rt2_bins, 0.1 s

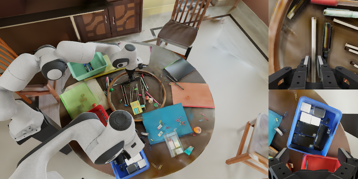R 332 -305 317, 0 0 -100, -100 -2 0, 85. L 727 111 42, -2 1 -100, -31 -95 0, 15. Camera 242 -466 1122, 35 38 -86, 74 -67 0

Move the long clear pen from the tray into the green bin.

0 128 128 128 128 128 128 0 128 128 128 128 128 128 255
